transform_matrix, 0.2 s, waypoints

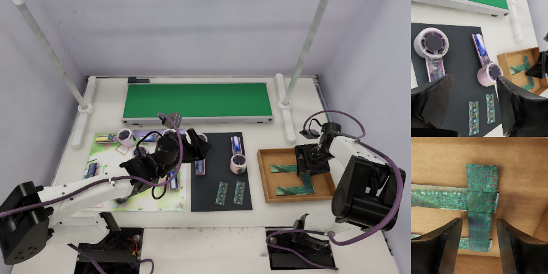R 244 -375 23, 20 5 -98, 10 -99 -3, 44. L 268 24 166, 78 -50 -37, -21 -77 60, 57. Camera -113 9 851, 52 0 -86, 2 -100 2
right matrix: 0.973 0.105 0.204 0.244 0.098 -0.994 0.046 -0.375 0.207 -0.025 -0.978 0.023; gripper: 0.044
left matrix: 0.588 -0.212 0.781 0.268 0.389 -0.772 -0.503 0.024 0.709 0.600 -0.371 0.166; gripper: 0.057

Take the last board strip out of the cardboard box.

right matrix: 0.979 0.079 0.188 0.241 0.076 -0.997 0.022 -0.377 0.189 -0.008 -0.982 0.018
left matrix: 0.587 -0.213 0.781 0.268 0.389 -0.772 -0.503 0.024 0.710 0.599 -0.370 0.166; gripper: 0.056
